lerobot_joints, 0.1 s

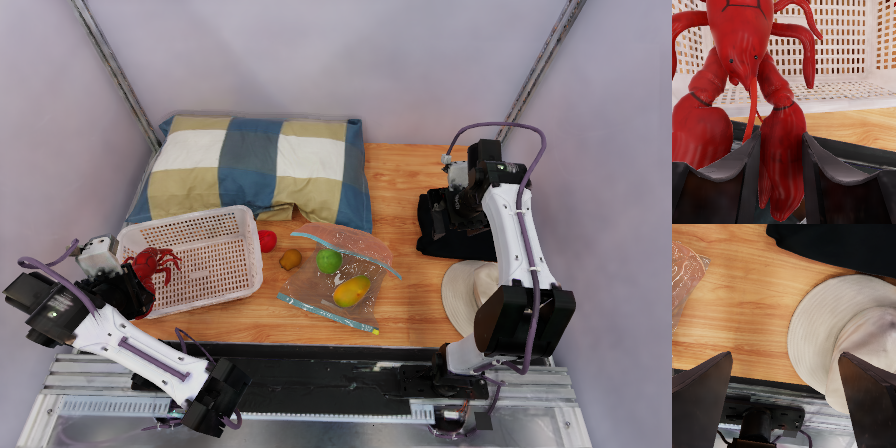R joints -3 87 86 -71 -5 -13, 298 -318 207, 32 7 -95, 17 -98 -1, 81. L joints 66 37 56 -87 39 41, 114 345 212, 69 1 -72, 21 -96 20, 28. Camera -149 -38 919, 54 -1 -84, 2 -100 2
{"right_j1.pos": -3.4, "right_j2.pos": 87.2, "right_j3.pos": 86.0, "right_j4.pos": -70.6, "right_j5.pos": -5.3, "right_j6.pos": -12.7, "right_grip.pos": 88, "left_j1.pos": 66.1, "left_j2.pos": 37.3, "left_j3.pos": 56.2, "left_j4.pos": -87.3, "left_j5.pos": 38.8, "left_j6.pos": 41.5, "left_grip.pos": 30}

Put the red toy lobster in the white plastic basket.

{"right_j1.pos": -3.4, "right_j2.pos": 87.2, "right_j3.pos": 86.0, "right_j4.pos": -70.6, "right_j5.pos": -5.3, "right_j6.pos": -12.7, "right_grip.pos": 87, "left_j1.pos": 66.8, "left_j2.pos": 38.4, "left_j3.pos": 55.7, "left_j4.pos": -89.1, "left_j5.pos": 42.0, "left_j6.pos": 43.5, "left_grip.pos": 0}
